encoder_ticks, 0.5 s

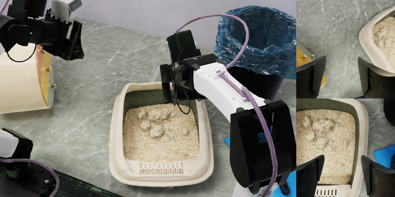R joints 41 90 74 -37 12 9, 312 -69 168, 57 23 -79, 45 -89 7, 74. L joints -9 57 67 -47 5 4, 274 248 276, 78 -21 -59, -25 -97 1, 60. Camera -368 -250 903, 63 27 -73, 38 -92 -2
2520,3072,2893,1625,2183,2153,74,1948,2698,2810,1515,2102,2090,60

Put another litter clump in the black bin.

2599,3189,2808,1750,2089,2122,75,1948,2698,2810,1515,2102,2090,60
